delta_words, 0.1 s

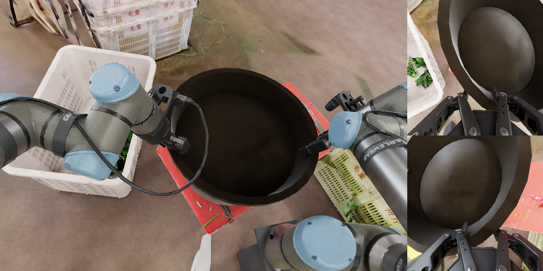R 394 645 350, -39 92 3, 73 29 62, 62. L -6 633 321, 37 92 11, 84 -28 -46, 59. Camera 857, 10 86 50, 99 -12 0

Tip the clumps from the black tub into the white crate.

R left 2 down 1 tipaway 0 close 41 L right 1 down 4 near 4 tipnear 1 close 37
